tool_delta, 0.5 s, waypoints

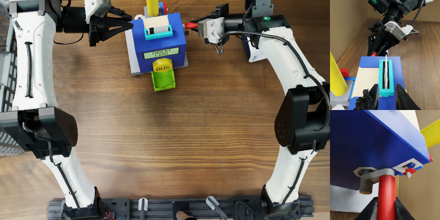R 86 699 469, -86 43 27, -13 -71 69, 16. L -93 576 394, 94 29 17, 17 2 -99, 16. Camera 903, 0 96 29, 100 0 0

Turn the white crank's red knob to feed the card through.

R474501522499502498484 L500500500500500500501
